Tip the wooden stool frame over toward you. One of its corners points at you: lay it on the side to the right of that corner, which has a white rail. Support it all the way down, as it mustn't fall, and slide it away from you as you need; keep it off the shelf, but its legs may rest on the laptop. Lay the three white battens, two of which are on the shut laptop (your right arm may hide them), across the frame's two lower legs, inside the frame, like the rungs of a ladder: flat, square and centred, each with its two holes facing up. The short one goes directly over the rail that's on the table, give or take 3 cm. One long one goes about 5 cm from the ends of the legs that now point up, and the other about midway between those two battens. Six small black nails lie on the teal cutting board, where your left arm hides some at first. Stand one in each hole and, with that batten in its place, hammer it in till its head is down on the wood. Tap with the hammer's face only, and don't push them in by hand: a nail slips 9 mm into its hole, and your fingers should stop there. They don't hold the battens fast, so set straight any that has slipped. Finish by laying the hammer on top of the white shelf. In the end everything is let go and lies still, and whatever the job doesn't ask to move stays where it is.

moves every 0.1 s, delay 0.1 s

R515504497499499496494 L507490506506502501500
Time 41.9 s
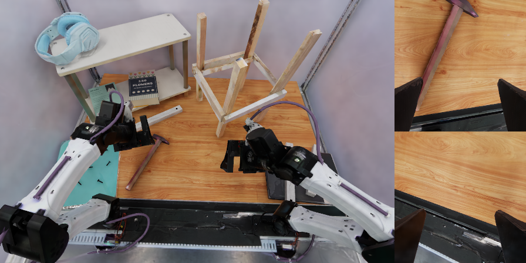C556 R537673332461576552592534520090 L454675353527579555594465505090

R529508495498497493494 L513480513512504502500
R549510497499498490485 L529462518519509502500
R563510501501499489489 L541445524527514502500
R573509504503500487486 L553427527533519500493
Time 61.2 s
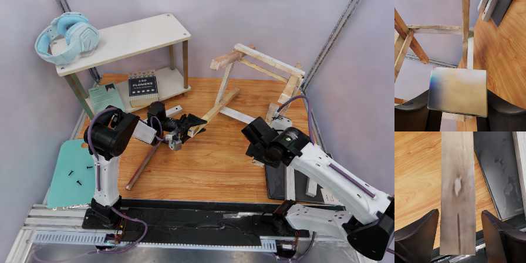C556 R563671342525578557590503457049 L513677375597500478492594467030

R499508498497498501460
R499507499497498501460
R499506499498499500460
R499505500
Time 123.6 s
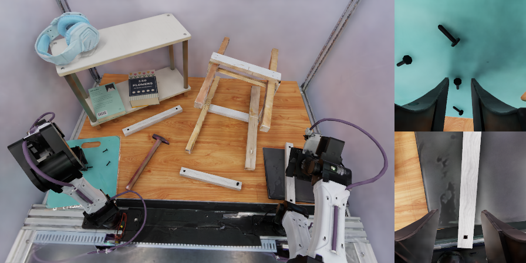C556 R596684332510582556598500482056 L389710343491600497471500596023

L506508496
L505507497
L503504499
hold
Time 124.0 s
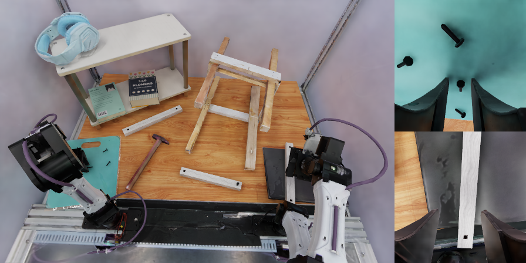C556 R596684332510582556598500482056 L391711342492600496471501596023

hold
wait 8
L500502500500499500477
L500502500500499500477
L501502497499500500486
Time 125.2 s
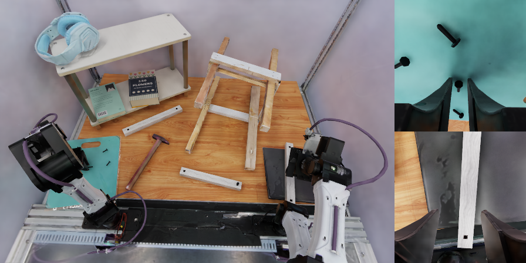C556 R596684332510582556598500482056 L390711343491600498471500596011

L503502495498500499492
L503502495498500499492
L503502495498500499492
L501498496500500500492
L500493498501500502492
L502485496501500501492
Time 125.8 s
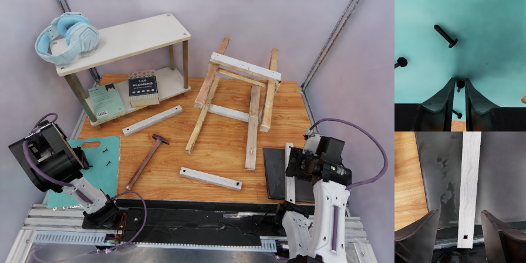C556 R596684332510582556598500482056 L390711343491600498471499596008

L504477495500500500492
L510468504506509499492
L513460515514518500492
L517456532526529504492
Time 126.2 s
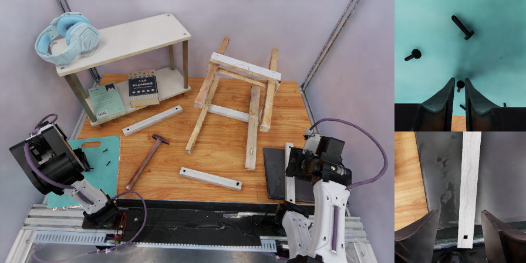C556 R596684332510582556598500482055 L393709340493600496472502596008

L521456544534537506492
L527461543536541506492
L532466539535542505492
L534468536535542505492
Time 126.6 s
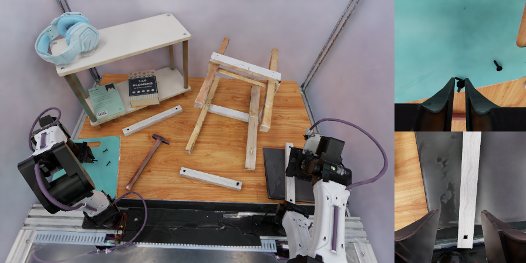C556 R596684332510582556598500482055 L400700347492597521501479598008

L535467535535541505492
L536466534537541506492
L537466533538541506492
L539467530539541507492
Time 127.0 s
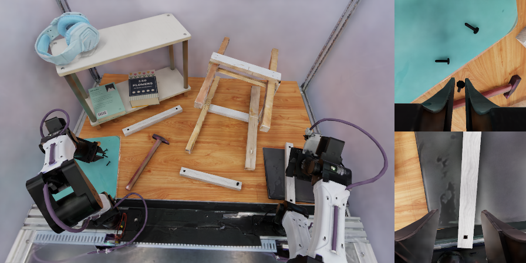C556 R596684332510582556598500482055 L409697351501591542529459587008

L540466528540541507492
L540466525541541507492
L541466524542541507492
L542467521543541507492
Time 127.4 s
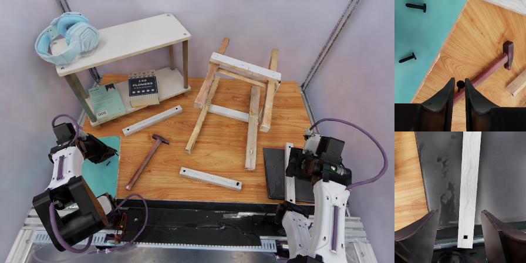C556 R596684332510582556598500482055 L423694354519575563557439555008

L544467518544541507492
L544466516545540507492
L544465514546540508492
L544465511547540508492
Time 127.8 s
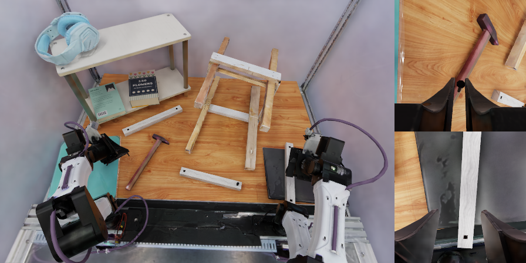C556 R596684332510582556598500482055 L435694355541557572570430516008

L544466508548541508492
L543467504548541507492
L543467502548541507492
L542471497547540505492
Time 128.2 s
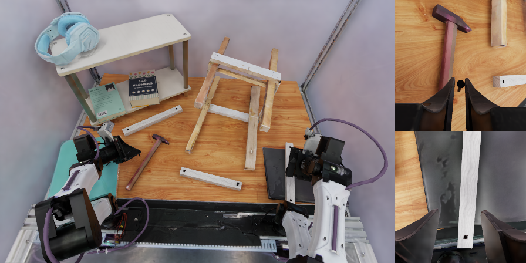C556 R596684332510582556598500482055 L448693355563537568570434471008

L541473494546540505492
L540477489545540503492
L539478486544540502492
L537483481541540501492
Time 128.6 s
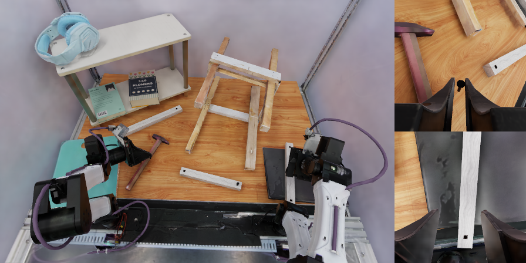C556 R596684332510582556598500482055 L460693352583521551554447434008

L536486478540539500492
L534488477540538499492
L533491477539538498492
L529491480535533498492
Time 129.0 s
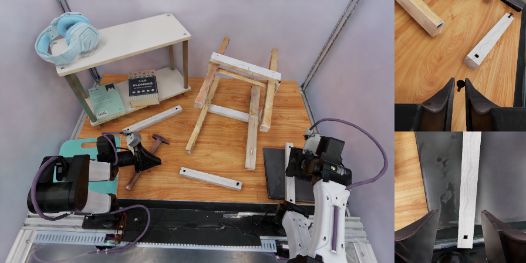C556 R596684332510582556598500482055 L471695344596513524527466410008

L525488484530530497492
L519483494524522496492
L516481500519518495492
L510481502514512494492
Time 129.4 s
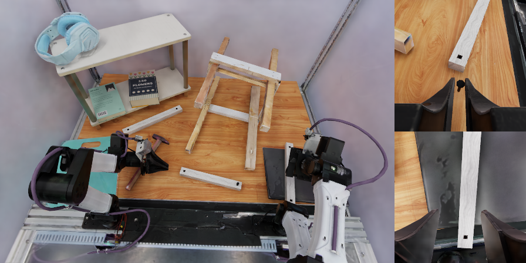C556 R596684332510582556598500482055 L478697340599514502504487401008

L507481502511509493492
L505480503509506492492
L504480503508505492492
L505479505508505492492
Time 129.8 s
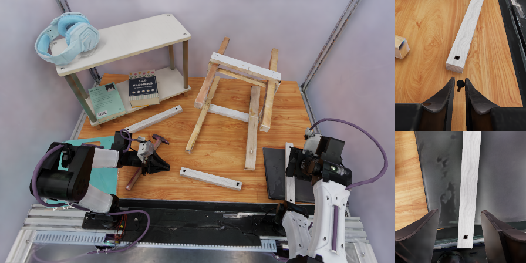C556 R596684332510582556598500482055 L479697339599515498499491400008

L505479504508505492492
L504480504507505493492
L504482504507504494492
L503487503505503495492
